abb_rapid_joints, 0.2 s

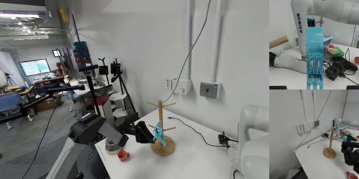R joints 15 140 78 84 77 -28, 517 -34 166, 46 -89 9, -89 -45 11, 19. Camera 213 -386 641, 51 79 -33, 81 -58 -13
MoveAbsJ [15.4,140.1,78.1,83.9,77.2,-27.7], vmax, fine, tool0;
g_MoveTo 19.2;

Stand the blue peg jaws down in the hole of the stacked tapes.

MoveAbsJ [17.4,137.8,75.0,83.0,77.4,-26.1], vmax, fine, tool0;
g_MoveTo 0.0;
